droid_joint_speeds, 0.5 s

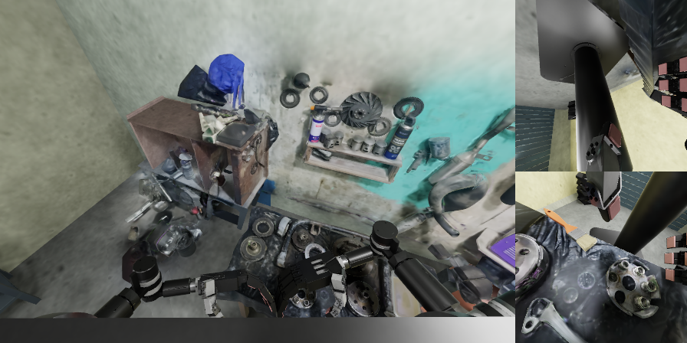R joints 126 -74 -124 -54 -70 -86 112, 276 -205 74, -94 35 -3, 25 61 -75, 114, tips -36 85 166, 54 207 224, 48 233 199, 46 249 165. L joints 65 80 127 51 57 60 56, 247 63 90, -65 -63 42, -17 66 73, 113, tips -31 -93 163, 43 -214 209, 35 -238 184, 29 -252 149. Torso joints 13. Base. Camera 108 -2 914, 71 0 -71, 0 -100 0

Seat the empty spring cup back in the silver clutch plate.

[0.00, 0.02, 0.00, 0.00, 0.01, -0.02, 0.00, 0.03, 0.000, 0.000, 0.000, 0.000, 0.000, 0.000, 0.000, 0.000, 0.000, 0.002, 0.001, 0.000, 0.00, 0.02, 0.00, 0.00, 0.01, -0.02, -0.01, 0.07, 0.000, 0.000, 0.000, 0.000, 0.000, 0.000, 0.000, 0.000, 0.000, 0.000, 0.000, 0.000, 0.000, 0.000, 0.000, 0.000]
